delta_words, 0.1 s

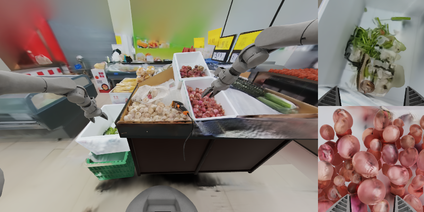R 372 305 624, -13 85 50, 99 7 14, 59. L -497 512 579, -14 91 38, 94 0 35, 90. Base. Camera 474, 0 54 84, 100 0 0

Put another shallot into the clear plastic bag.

R left 2 down 11 away 6 tipaway 0 open 2 L right 0 tipaway 0 open 2 B500500500
